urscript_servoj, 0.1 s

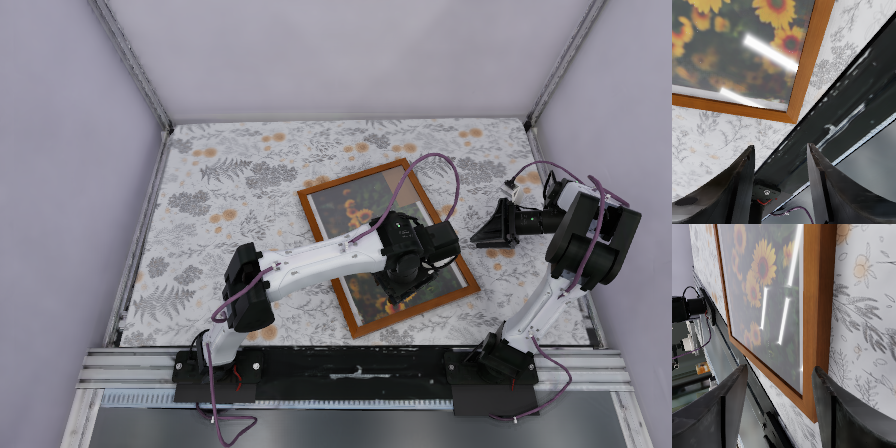R joints -28 113 71 -69 -58 -42, 289 -309 82, 21 85 -48, 16 -52 -84, 50. L joints -72 118 116 -77 -5 -13, 131 -74 163, 14 -15 -98, -85 -53 -4, 39. Camera -158 19 959, 49 2 -87, 1 -100 -2
servoj([-0.4959, 1.9793, 1.2415, -1.2114, -1.0159, -0.7307]) # right
rq_move(109) # right
servoj([-1.2632, 2.0594, 2.0258, -1.3511, -0.0928, -0.2348]) # left
rq_move(140) # left

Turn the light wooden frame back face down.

servoj([-0.5510, 1.9378, 1.1802, -1.2768, -0.9751, -0.8808]) # right
servoj([-1.3022, 2.2538, 2.1234, -1.3771, -0.0115, -0.1021]) # left
rq_move(145) # left
